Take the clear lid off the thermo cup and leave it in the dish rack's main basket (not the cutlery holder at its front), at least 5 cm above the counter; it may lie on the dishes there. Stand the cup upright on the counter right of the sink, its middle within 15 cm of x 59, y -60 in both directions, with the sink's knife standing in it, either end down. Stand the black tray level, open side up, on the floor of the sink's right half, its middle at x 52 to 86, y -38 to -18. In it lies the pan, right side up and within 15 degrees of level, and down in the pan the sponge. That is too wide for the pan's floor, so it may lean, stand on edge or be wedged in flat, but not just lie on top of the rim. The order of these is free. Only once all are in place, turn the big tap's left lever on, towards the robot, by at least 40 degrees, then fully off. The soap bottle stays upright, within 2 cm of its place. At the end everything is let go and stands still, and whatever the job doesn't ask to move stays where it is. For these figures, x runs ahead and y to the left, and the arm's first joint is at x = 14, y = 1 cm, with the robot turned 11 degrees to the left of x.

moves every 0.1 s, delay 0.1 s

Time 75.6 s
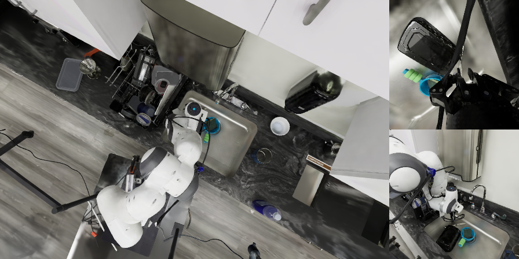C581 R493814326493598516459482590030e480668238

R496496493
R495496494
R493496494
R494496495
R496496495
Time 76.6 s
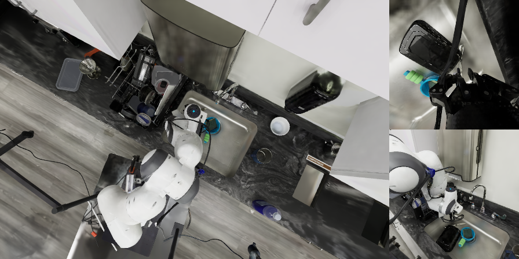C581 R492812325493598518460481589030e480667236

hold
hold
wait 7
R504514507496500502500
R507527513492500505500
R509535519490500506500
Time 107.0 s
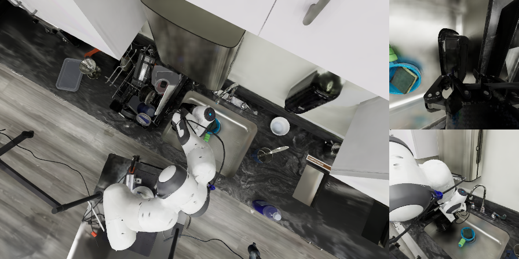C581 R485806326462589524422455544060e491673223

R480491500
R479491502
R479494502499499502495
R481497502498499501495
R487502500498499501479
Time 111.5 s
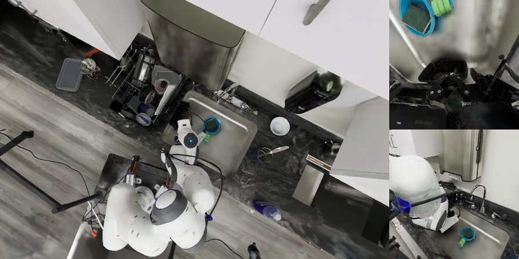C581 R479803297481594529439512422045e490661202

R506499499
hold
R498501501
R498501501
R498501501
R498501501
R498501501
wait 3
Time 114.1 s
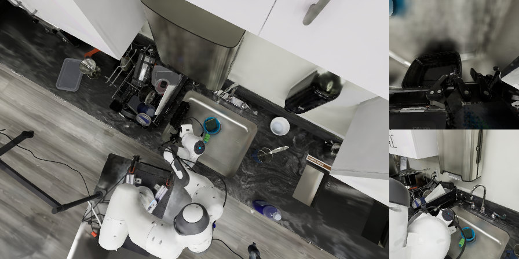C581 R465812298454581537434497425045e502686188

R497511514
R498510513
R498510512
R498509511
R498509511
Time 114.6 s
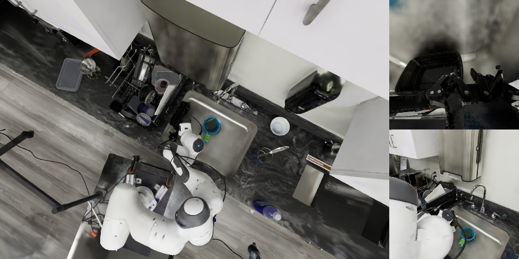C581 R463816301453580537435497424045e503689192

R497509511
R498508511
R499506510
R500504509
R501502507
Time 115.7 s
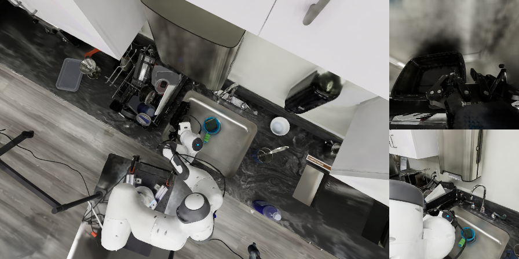C581 R462819303453580538435498424045e504692195

R499499502
R500498501
R500498500
R500498500
hold
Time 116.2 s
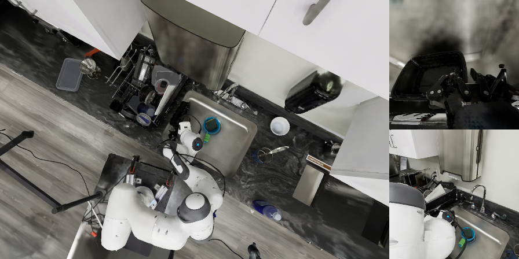C581 R462819304453580538435498424045e504693195

hold
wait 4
R500499498500500500460
R500499498500500500460
R500499498500500500460
R500499498500500500467
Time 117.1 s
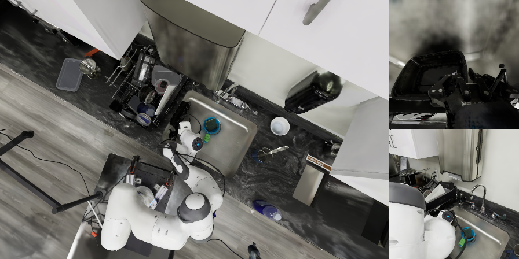C581 R462819304453579538435499424024e504693195

R500499498500500500475
R500499498500500500484
R498499499500500500488
R497499499500499500488
R497499499500499500488
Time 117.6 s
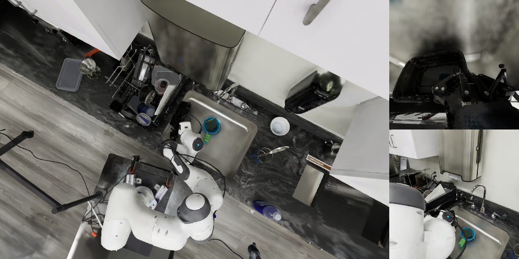C581 R463819304453579539435498424011e503692193

R497499499
R498499499
R498499499
R498499499
R506483494
R515467489
R520450487
R522441485
R518456487
R512475489
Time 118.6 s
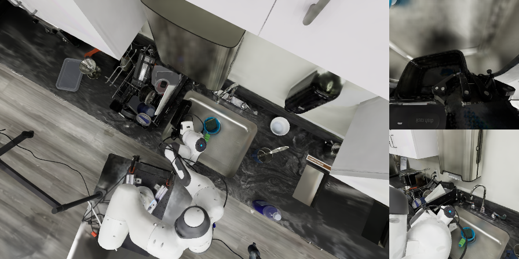C581 R466805302453579539436499423011e502688185

R507492494
R505499499
R506500501
R508500502
R508500502
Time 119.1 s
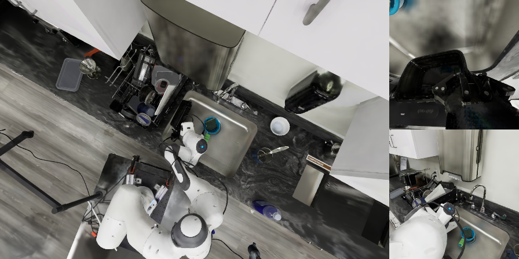C581 R467801299452579538436498423011e500683181

R508501502
R507501502
R505501502
R502501502
hold
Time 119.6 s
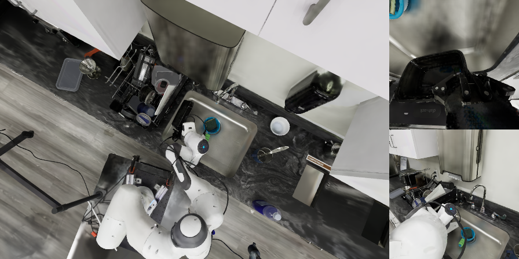C581 R469801299453579538435499424011e500683181

hold
hold
hold
hold
hold
hold
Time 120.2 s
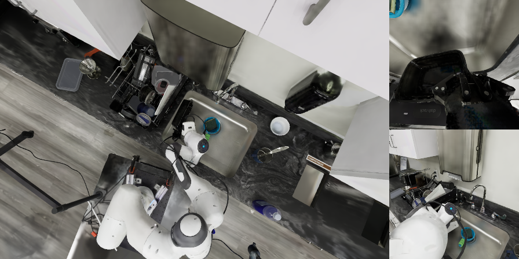C581 R469801300453580538436499423011e500681182

hold
R512500493496501493490
R524499487492501486490
R536498481488501479490
R542497478486500474490
R545495476485500471490
R546494476485500471490
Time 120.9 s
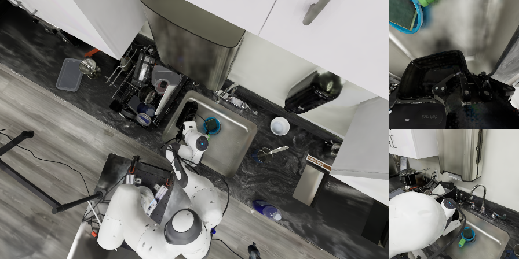C581 R479801295468591528436501423011e495670189

R545493475485501471490
R545492474486501471490
R545493474487501472490
R544493474488501473490
R544494473488501473490
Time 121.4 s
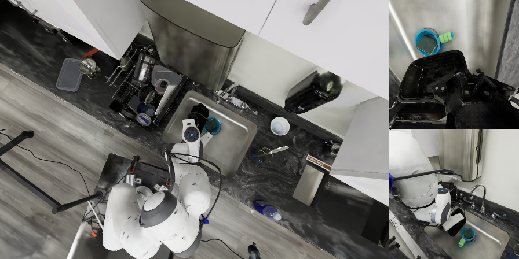C581 R495800288501599510438509422011e482652204

R543497472487501474490
R543501470486501474490
R543504470486501475490
R542508470487501476490
R542512469487501476490
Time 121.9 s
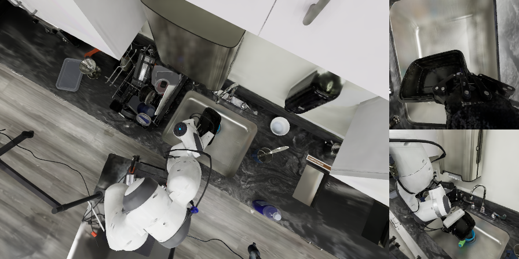C581 R512798279534594493443515419011e473646214

R529512476491501484490
R528517477492501485490
R530522475491501484490
R524524477492501487490
R525529476492501486490
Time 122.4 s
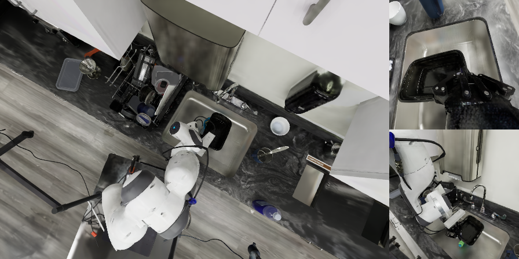C581 R525798271555581481446518418011e473648219

R528531475491500485490
R524530478492500487490
R525534477492500487490
R527536476492500486490
R526542477492500487490
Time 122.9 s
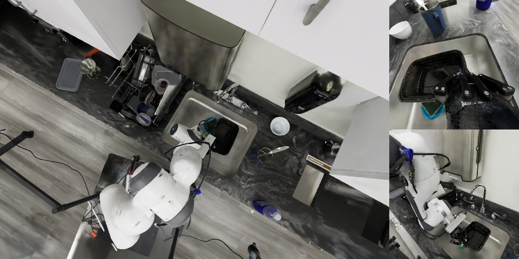C581 R536801263570566472449519416011e477655225

R523548478493500489490
R517554483495499492490
R512557485497499495490
R507557488
R504554489
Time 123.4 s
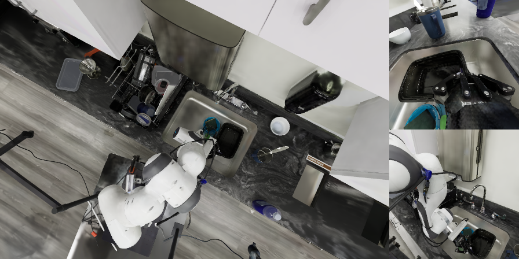C581 R543811259577555468451519415011e482665231

R502549491
R499539491
R498535491
R497533491
R496532491
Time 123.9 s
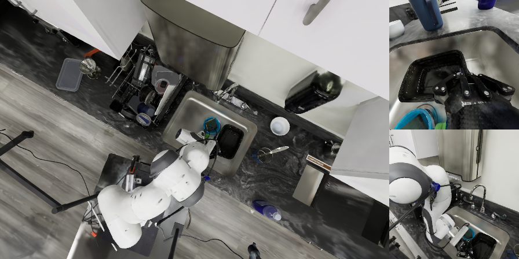C581 R545820258577555468451519415011e486674234

R495532490
R495531490
R495531489
R495531489
R494529489
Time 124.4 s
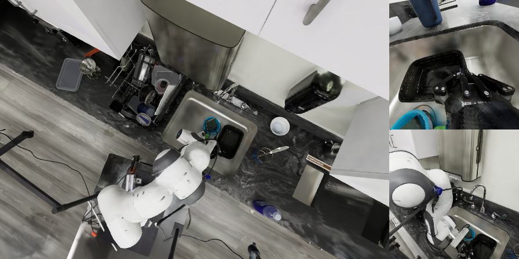C581 R546824259577555468451519415011e487677235

R494526489
R493523490
R493521490
R493520489
R492520489
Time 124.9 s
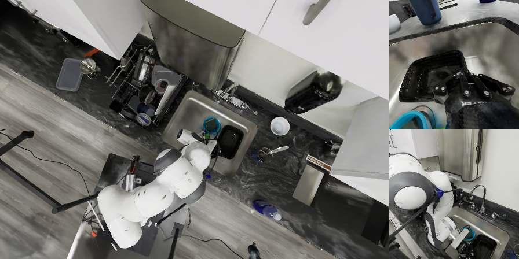C581 R547826258577555468451519415011e488680235

R493519490
R494514492
R495509495
R497505497
R498503498
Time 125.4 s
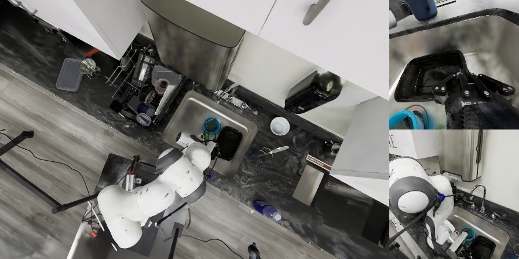C581 R545830256578555469452520415011e489682236

R499501499
hold
R499501499499500501529
R498500500499500501529
R498500500499500501528
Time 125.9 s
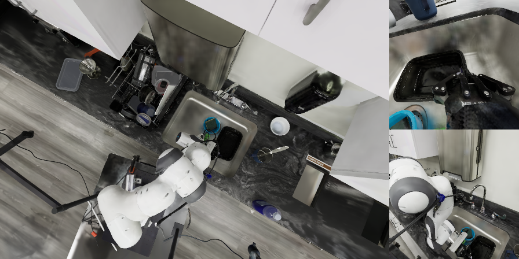C581 R544831256577555469452518414020e489682236

R499497501500501500520
R483481510501501500512
R466467518
R467467517
R476467512
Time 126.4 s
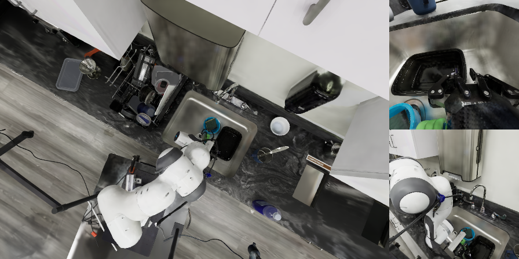C581 R540831258576557469452517414040e488682237

R488472504
R496477498501502497500
R499480496501502498500
R499482496501502498500
R499484498501502498500
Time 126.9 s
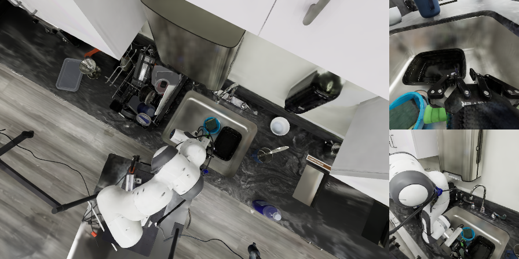C581 R535827260577556469453517413040e485678238

R499488499
R498493500
R498498501
hold
R500503501
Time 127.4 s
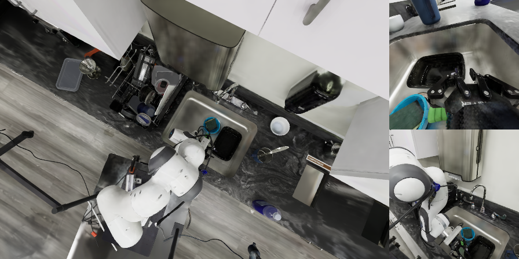C581 R535823260577555468452518414040e484675237

R501503501
R501503501
R501503501
R501503501
R501503501
R501503501
R501503501
R499498505505506503500
R497493510509512505500
R495488515513516508500
R496484518515518509500
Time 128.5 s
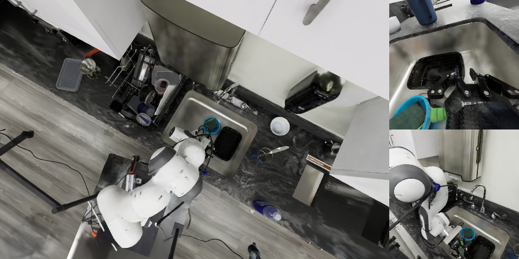C581 R533823261573559464444521420040e484674236

R497480518516518509500
R496479517517518510500
R495480516517518510500
R495480516517518510500
R495481516517518509500
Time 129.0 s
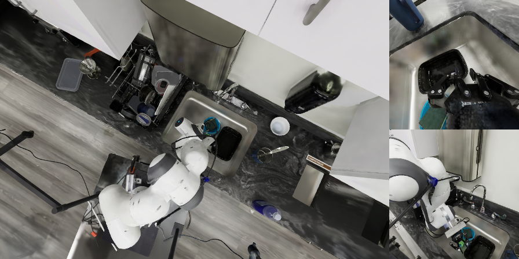C581 R531817267556573460423527442040e485668230

R495483517517518509500
R494485517517519509500
R494487517517519508500
R495488517517519508500
R495490518516518508500
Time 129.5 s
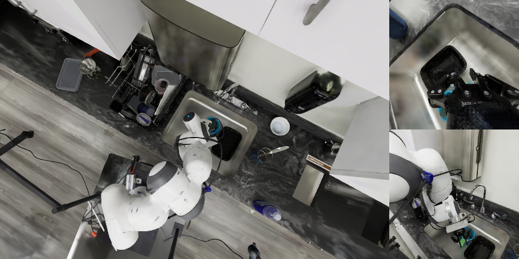C581 R528813273537586464409527469040e486665223

R496491518516518508506
R496493518517518508506
R497494518517519507507
R497496518517519507500
R497497518517519507505
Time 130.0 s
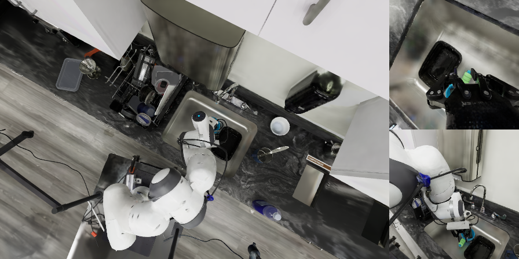C581 R525811278521594473402521494047e488664218

R496499519517519508500
R498500515512513506500
R497502514511512505500
R497503514511512505500
R497502515512512505500
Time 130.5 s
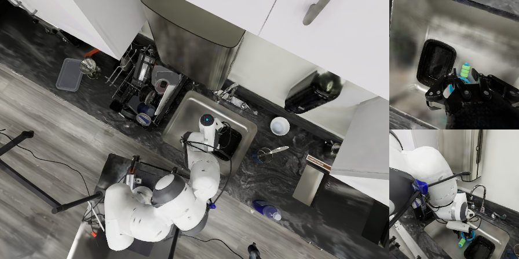C581 R523811283509598484402512517051e490664213

R498502515512512505505
R499502513511511505505
R498501513511511505500
R498501511510509504500
R499500509507506503500
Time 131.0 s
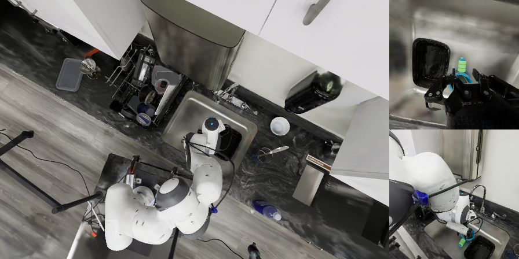C581 R522812287501600494405503533056e492666210

R500500506505503501500
R500499504503502500500
R501498504503501500500
R501498503
R502498503
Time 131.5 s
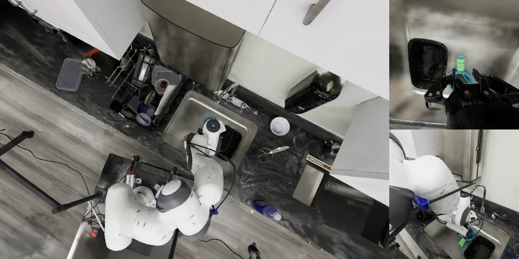C581 R521812288499600498407500537056e493667209

R502498501
hold
hold
hold
R498500499
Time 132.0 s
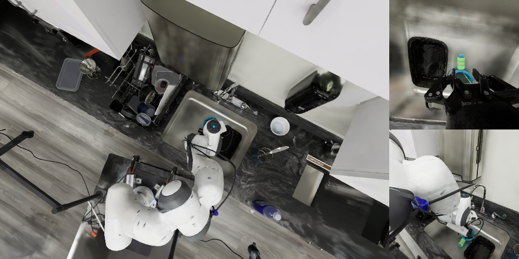C581 R522812289500600500407500537056e493667208

R498500499
hold
hold
hold
hold
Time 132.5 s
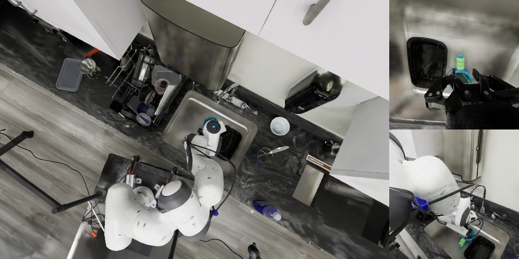C581 R522812289499600500407499537056e493668208

R501514500500501500500
R502528500500502499500
R502537500500503499500
R503542502499503499500
R505539505
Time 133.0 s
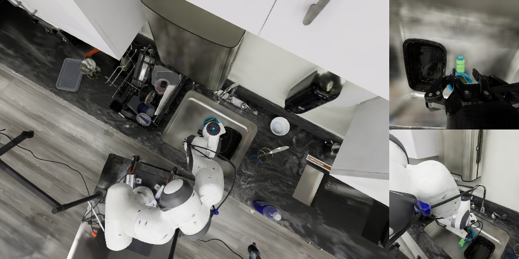C581 R520818287498600500408498538056e494670209

R508534508499502498500
R509527508500501497500
R510523507499501496500
R509521506499501496500
R509519506499501497500
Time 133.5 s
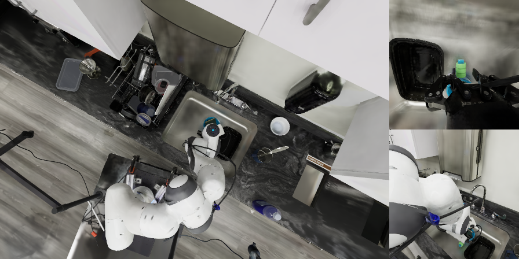C581 R520826287497600500408497539056e497677212

R508519506499501497500
R508519505499501497500
R508519504499501497500
R507518504499501497500
R507515505499500496500
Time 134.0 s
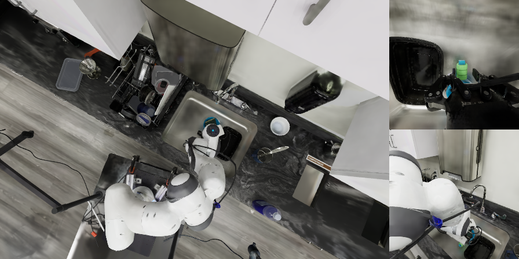C581 R520829288497600501408497539056e497679213

R507512505499500496500
R507510504499501496500
R507509504499501497500
R507509503499501497500
R507509503498501497500
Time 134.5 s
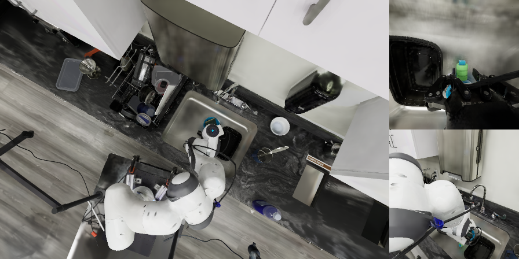C581 R521831288497600501408497539056e498680214

R506508503
R503506503
R502504502
hold
R501500498
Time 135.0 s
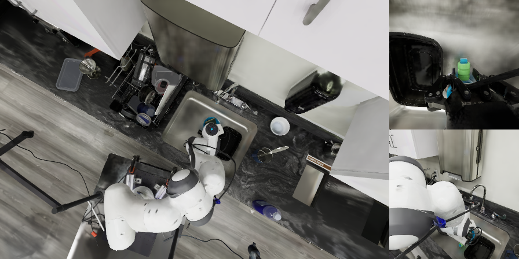C581 R522833290500600500408500540056e498682216

R501499497
R500498497
R499498497
R499498498
R499498498
